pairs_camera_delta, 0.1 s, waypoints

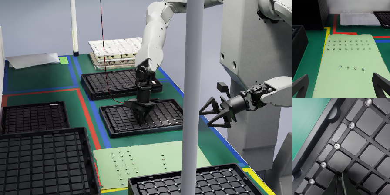R -26 103 1975, -12 96 24, -78 -24 58, 7. L 212 73 1638, -92 38 -8, -23 -38 90, 89. Camera 891, 0 -92 -39

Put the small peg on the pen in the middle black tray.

R: position x=-1 y=-5 z=-1 rotation rx=+0.4 ry=+0.4 rz=+0.3 grip=-5 | L: position x=+0 y=-1 z=-2 rotation rx=-0.2 ry=-0.2 rz=+0.0 grip=-1
